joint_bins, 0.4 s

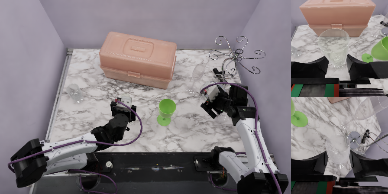R joints -5 52 43 -39 -22 -52, 256 -284 160, 65 32 -69, 69 -63 35, 69. L joints -60 56 20 20 -48 -11, 248 126 156, 96 -18 -19, -19 -98 -2, 59. Camera -164 56 955, 50 -2 -87, -2 -100 2

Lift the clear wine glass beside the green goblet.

105 110 97 185 98 173 78 128 128 128 128 128 128 50
